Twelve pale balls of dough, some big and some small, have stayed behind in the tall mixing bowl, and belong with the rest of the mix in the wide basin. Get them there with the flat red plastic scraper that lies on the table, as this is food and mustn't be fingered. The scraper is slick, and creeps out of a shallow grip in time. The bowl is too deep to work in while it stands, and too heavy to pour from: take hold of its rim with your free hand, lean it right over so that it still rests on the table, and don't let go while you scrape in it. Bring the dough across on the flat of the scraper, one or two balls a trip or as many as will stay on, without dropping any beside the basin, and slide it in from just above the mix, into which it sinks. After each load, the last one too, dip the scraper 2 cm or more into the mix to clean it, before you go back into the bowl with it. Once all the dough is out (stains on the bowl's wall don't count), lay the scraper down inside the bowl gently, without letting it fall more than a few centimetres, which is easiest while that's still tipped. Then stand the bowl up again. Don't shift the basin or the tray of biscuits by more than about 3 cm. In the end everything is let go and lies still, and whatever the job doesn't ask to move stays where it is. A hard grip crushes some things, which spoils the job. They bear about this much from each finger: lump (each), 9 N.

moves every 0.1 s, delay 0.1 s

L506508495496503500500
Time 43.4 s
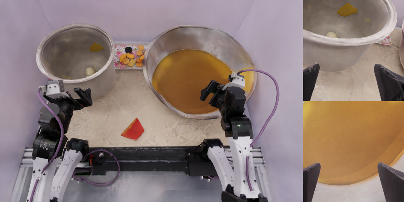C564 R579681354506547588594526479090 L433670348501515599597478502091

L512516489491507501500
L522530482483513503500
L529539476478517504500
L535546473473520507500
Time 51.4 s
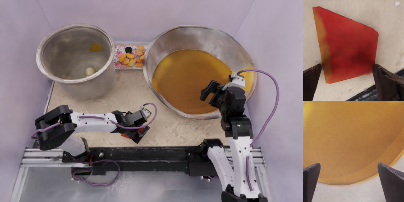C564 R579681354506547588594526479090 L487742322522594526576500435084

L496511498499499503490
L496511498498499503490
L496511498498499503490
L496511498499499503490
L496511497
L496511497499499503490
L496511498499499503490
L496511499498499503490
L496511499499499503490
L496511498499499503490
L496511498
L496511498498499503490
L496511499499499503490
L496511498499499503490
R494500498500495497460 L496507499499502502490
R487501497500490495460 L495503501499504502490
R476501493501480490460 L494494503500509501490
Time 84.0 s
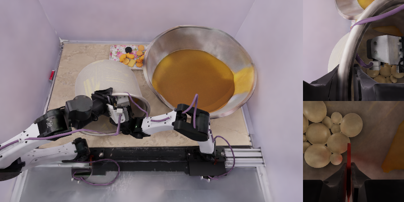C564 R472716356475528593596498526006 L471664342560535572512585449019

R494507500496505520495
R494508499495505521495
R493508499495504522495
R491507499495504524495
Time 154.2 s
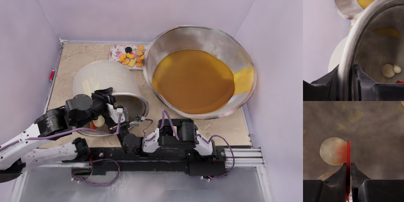C564 R461698331452494587492600502005 L471664343560536571510585448019

R548471474497490497495
R544482480499489495495
R539490482500487493495
R534495485500486492495
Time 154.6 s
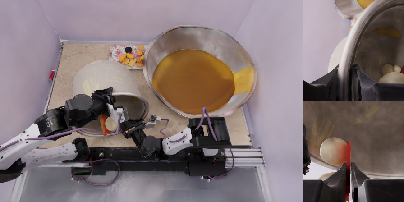C564 R475687325445494584490600500005 L471664343560536571510585448019

R531496486500486492495
R528495487500486493495
R525497489500486493495
R522502491500487492495
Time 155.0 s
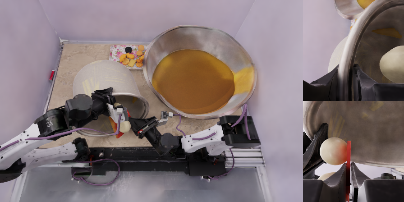C564 R488678321435494576491600501005 L471664343560536571510585448019

R521504494499488491495
R519507497499490491495
R519508500499491491495
R518511502499492492495
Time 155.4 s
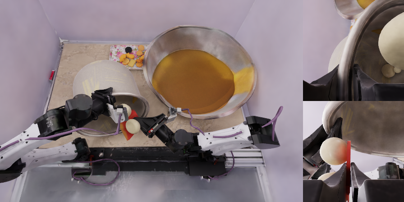C564 R495672320428493569491600501005 L471664343560536571510585448019

R516512502498492492495
R516511504498492492495
R515510504497492493495
R516508506496493493495
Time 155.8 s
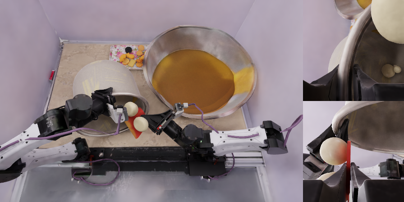C564 R502669322424493565492600501005 L471664343560536571510585448019

R516506506496493493495
R517503508496494494495
R518496511496494495495
R519489514497495498495
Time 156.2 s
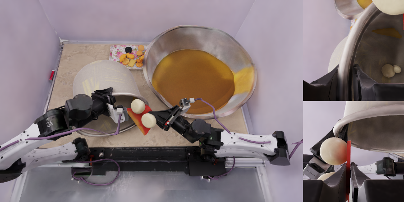C564 R509669325422497563496600499005 L471664343560536571510585448019

R520484516497496500495
R518484517498496501495
R517485517499497502495
R514488519499497503495
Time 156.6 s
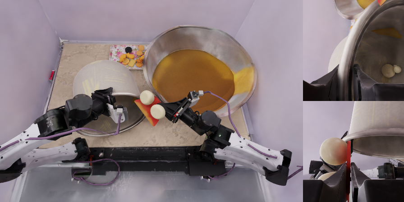C564 R518665334424496565495600500005 L471664343560536571510585448019

R513487519499497504495
R513486523501498505495
R512486527502498506495
R512485533505499506495
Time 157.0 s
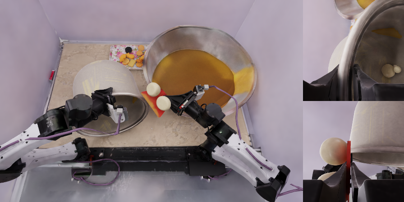C564 R524666343427497568495600499005 L471664343560536571510585448019

R513486537507499506495
R514488540508499505495
R516490541509498504495
R517493540508498504495
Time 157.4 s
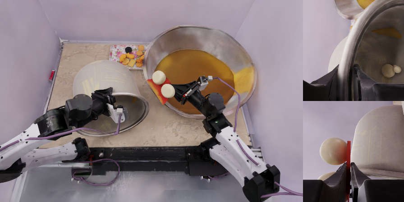C564 R529667358431495572494600501005 L471664343560536571510585448019

R519493539508497503495
R519494537507497503495
R520491535509497503495
R521491536509498503495
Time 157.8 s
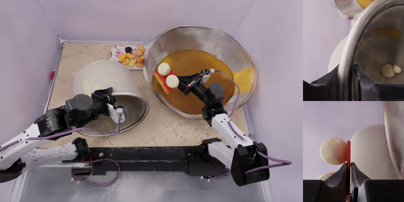C564 R536674372432497573495600499005 L471664343560536571510585448019

R522493536509499503495
R525498537508500503495
R526502538508500502495
R529507539507501502495
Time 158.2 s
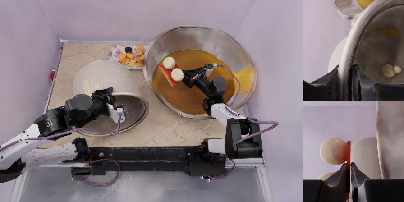C564 R543679384432496574493600500005 L471664343560536571510585448019

R531511540508502501495
R534516540506503501495
R536521541504504500495
R538524540502505500495
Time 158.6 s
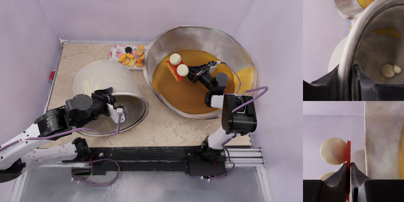C564 R553689397435495576493600501005 L471664343560536571510585448019

R538528539500506500495
R536527534499506499495
R533527530499506499495
R527520524501505499495
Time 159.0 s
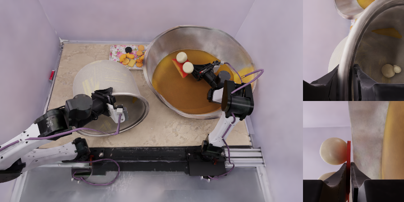C564 R563700407440498580493600497005 L471664343560536571510585448019

R523515520502504499495
R516508512502503499495
R511500508503502499495
R508496505503501499495
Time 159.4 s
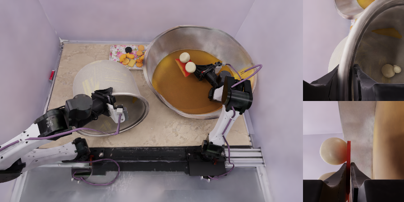C564 R567704411442499581493600496005 L471664343560536571510585448019

R507496505503501499495
R507497504
R508498504
R507499504
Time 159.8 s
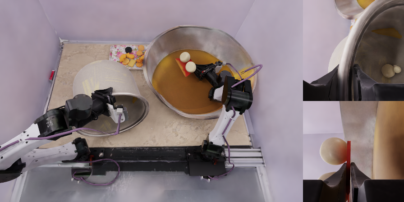C564 R568703411442498581494600498005 L471664343560536571510585448019

R505500503
R502501501
hold
hold
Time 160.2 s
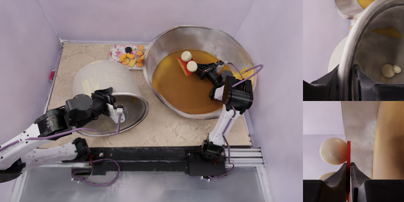C564 R569703412443497582494600499005 L471664343560536571510585448019

R512506505497500496495
R525512511494500492495
R537518519493500481495
R543524522492500472495
R530522516496497465495
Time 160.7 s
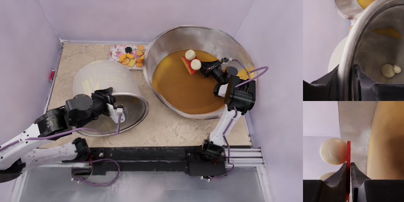C564 R580705418445506583509600499005 L471664343560536571510585448019

R514517508500494461495
R500509497506492459495
R496500494512491458495
R497494493516492457495
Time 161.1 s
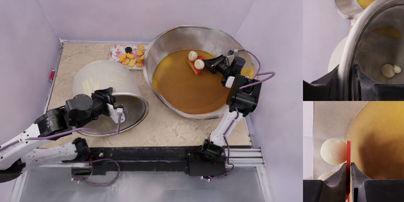C564 R586709422448523582545589504005 L471664343560536571510585448019

R496491494519491457495
R499495493520492457495
R504500491521492457495
R506511489519494459495
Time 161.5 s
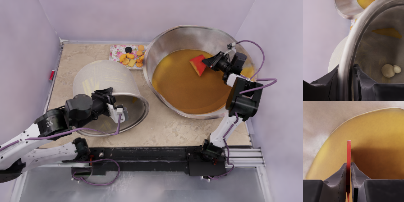C564 R586705422452526584576560525005 L471664343560536571510585448019

R504522485518495461495
R501527485514496467495
R499524487513497472495
R497511492510497481495
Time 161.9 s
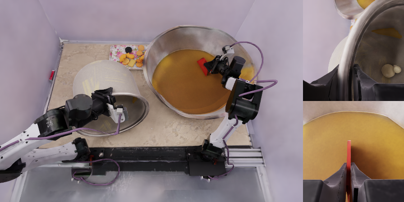C564 R589712418457528586589529535005 L471664343560536571510585448019

R496504494506498488495
R494499495503499494495
R493500494501499497495
R492501493
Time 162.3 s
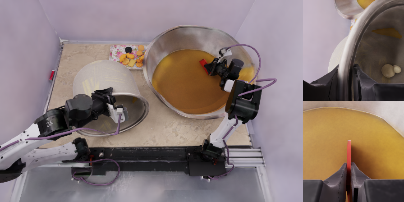C564 R590712419459527587591518537005 L471664343560536571510585448019

R491502492
R491502493
R494501495
R498501497
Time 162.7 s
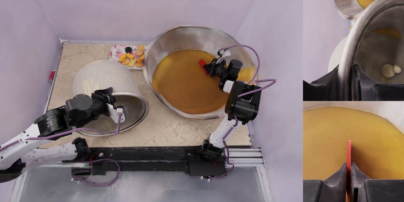C564 R587712417459527587591516538005 L471664343560536571510585448019

R500503498
R501503499
R500503499
R500503499
R500503499
R500502499
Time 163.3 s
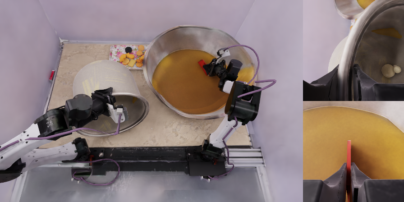C564 R587712417459527587591517538005 L471664343560536571510585448019

R500502499
hold
hold
hold
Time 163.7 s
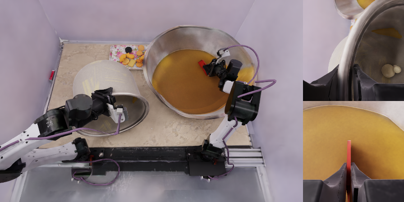C564 R587712417459528587591517538005 L471664343560536571511585448019

hold
R500486499
R499471499
R486455486499501498495
R473440477500501496495
R458439463499502493495
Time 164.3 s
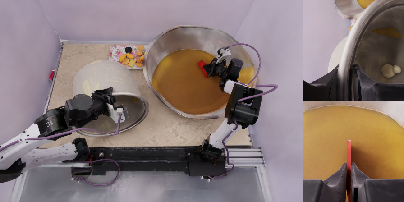C564 R584704413460530587591517537005 L471664343560536571511585448019

R448451451496502491495
R448472441492504491495
R453486437489506491495
R459491436489506491495
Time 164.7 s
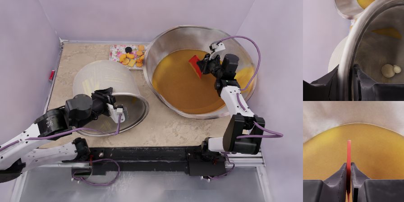C564 R564683397460529587591508540005 L471664343560536571511585448019

R463490435490507492495
R466489433492506494495
R469489432492505496495
R472487432494504498495
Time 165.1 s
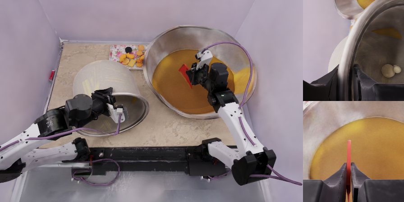C564 R547674374458533585590502543005 L471664343560536571511585448019

R475485432495503500495
R475481432496500503495
R476475432497499506495
R474480434496497508495
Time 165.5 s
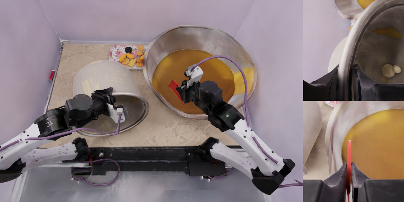C564 R534670348448535578584505554005 L471664343560536571511585448019

R471487435495496509495
R463500443496499509495
R456509450497502509495
R448516460500508510495
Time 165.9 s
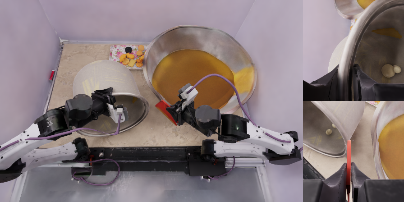C564 R520667323431532565571513569005 L471664343560536571511585448019

R439523465503512511495
R437523468506515513495
R437518468507515517495
R448508475506515519495
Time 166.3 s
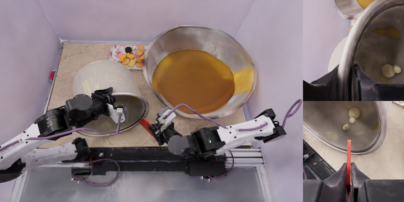C564 R503679310433530568572509568005 L471664343560536571511585448019

R459501481504513520495
R476491492502512518495
R488489498500509513495
R497491502500507508495
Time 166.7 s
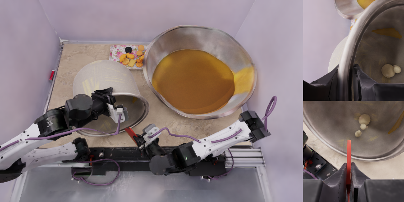C564 R491682303435517574576516563005 L471664343560536571511585448019

R499495503501505504495
R499498502501504502495
R499499501501503502495
hold
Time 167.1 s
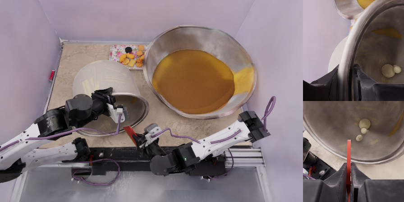C564 R491680304437515576577519561005 L471664343560536571511585448019

R499502500
R500503500
R500502500
R501502500
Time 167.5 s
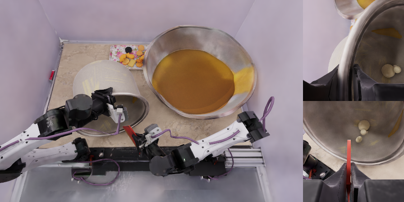C564 R491680304438514577578521559005 L471664343560536571511585448019

R501502500
R500502500
hold
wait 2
R497509502497500497495
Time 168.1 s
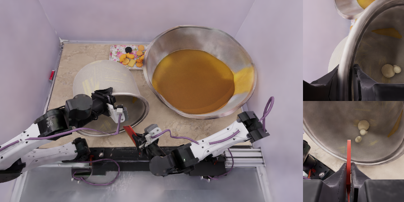C564 R491680304438514577578520559006 L471664343560536571511585448019

R493517505495501496495
R488529511491502494495
R483533517487503494495
R483525516486503497495
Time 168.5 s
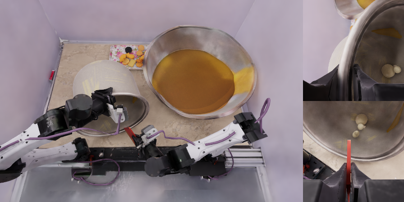C564 R489690307441522578581514557006 L471664343560536571511585448019

R481521518486503499495
R480521519486503500495
R478523524486504500495
R477522528488506501495
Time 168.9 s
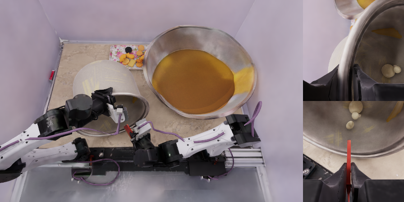C564 R485700314447533578584514552006 L471664343560536571511585448019

R476519529490506502495
R474515531491506504495
R473509535494507506495
R472503539496508508495
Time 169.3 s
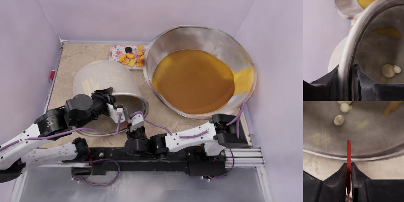C564 R482711324455542579589512544006 L471664343560536571511585448019

R472499541499509509495
R472497542501508509495
R473497544502508509495
R475499545502507507495
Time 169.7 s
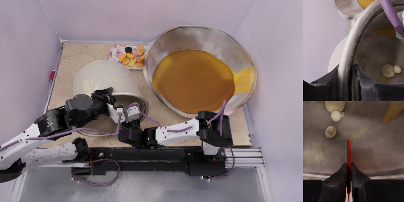C564 R477716336462540583592514536005 L471664343560536571511585448019

R476499547503508506495
R477499548503508505495
R481498539502506504495
R484497537504505504495
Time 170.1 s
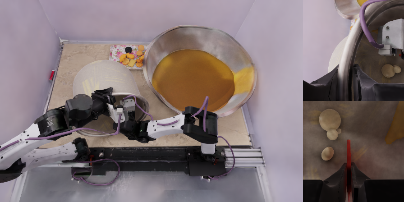C564 R472719349468537587595516528006 L471664343560536571511585448019

R485497536506504504495
R485495537507502504495
R487493539508501504495
R487492533508501506495
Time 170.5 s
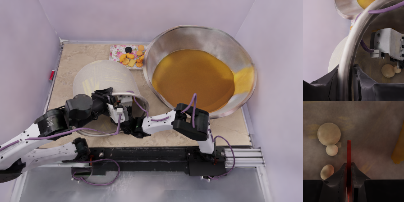C564 R469720356469532589595517527006 L471664343560536571511585448019

R484492527508501508495
R482494519505501512495
R482494514501502515495
R485494510498502518495
